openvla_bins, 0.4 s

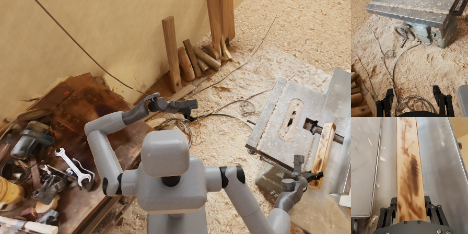R 780 311 1124, 86 -16 49, 47 -15 -87, 48. L 105 -29 1118, 75 11 65, 5 97 -22, 72. Camera 1183, -2 -50 -87

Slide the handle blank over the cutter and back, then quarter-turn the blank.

128 129 128 121 139 122 20 128 128 128 128 128 128 255
